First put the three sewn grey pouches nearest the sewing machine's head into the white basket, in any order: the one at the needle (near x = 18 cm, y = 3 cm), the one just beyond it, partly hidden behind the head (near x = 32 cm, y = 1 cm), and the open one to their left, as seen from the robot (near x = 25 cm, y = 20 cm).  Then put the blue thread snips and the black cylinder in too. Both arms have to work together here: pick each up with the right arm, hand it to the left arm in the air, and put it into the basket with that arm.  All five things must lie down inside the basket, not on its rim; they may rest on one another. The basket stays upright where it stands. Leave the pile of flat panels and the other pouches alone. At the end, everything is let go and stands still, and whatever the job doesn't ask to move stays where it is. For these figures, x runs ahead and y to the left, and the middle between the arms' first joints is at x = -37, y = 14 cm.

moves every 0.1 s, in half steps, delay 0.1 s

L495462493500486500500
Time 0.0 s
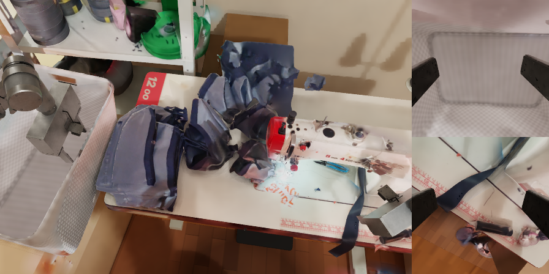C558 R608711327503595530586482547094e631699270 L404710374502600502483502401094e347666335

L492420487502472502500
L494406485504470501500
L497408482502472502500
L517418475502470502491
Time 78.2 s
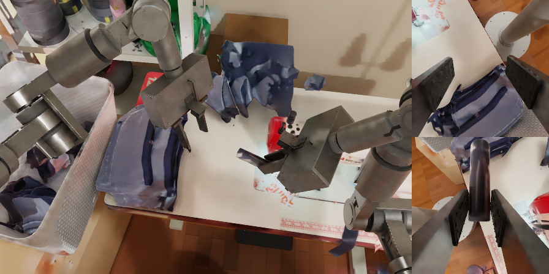C558 R530665337448583519550511586023e581673311 L500672354524592470442490419058e416633352

L630470420493484493500e589492471
L594476438493488495500e565492476
L555486460495494497500e538496484
L522494483e515498494
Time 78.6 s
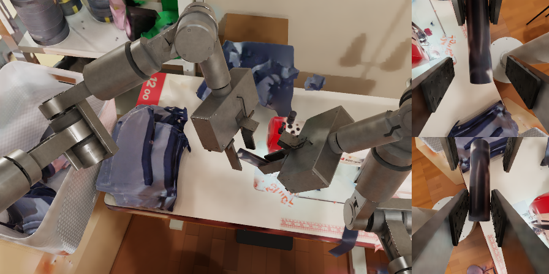C558 R530665337448583519550511586023e581673311 L521667340531590469449488415058e430632347

L504500497
hold
hold
hold
L500500500500500500460
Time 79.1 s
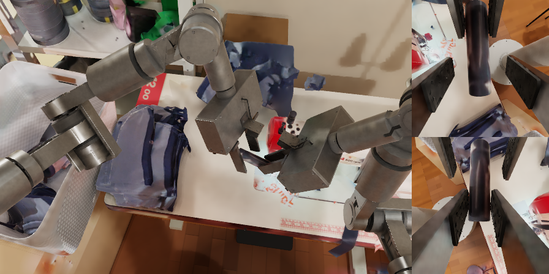C558 R530665337448583519550511586023e581673311 L521667340531590469449488415058e431632347

L500500500500500500460
L500500500500498500461
L500500500500500500477
L500500500500500500478
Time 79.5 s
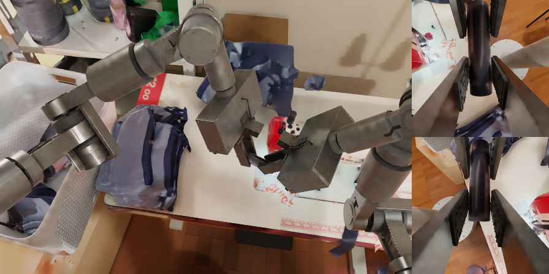C558 R530665336448583519550511586023e581673311 L522667340531590469450488414023e431632347

L500498500500500500479
L500500500500500500479
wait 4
R500500500500500500525
R500500500500500500525
R500500500500502500516
hold
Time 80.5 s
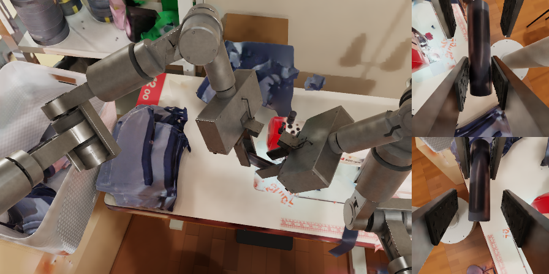C558 R530665336448583520550511586047e581673311 L522667340531590469450488414023e431631347

hold
hold
R513484492 L485484508
R528468484 L472466516
R536456481 L465458521
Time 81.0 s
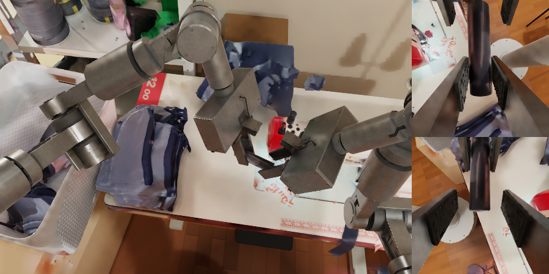C558 R533662335448583519551511586047e582671313 L519665342530590469450487414023e429630347

R539452478e538454525 L461454524
R523472489e537472515 L476472514
R510494499 L492492503e504502497
Le508508497
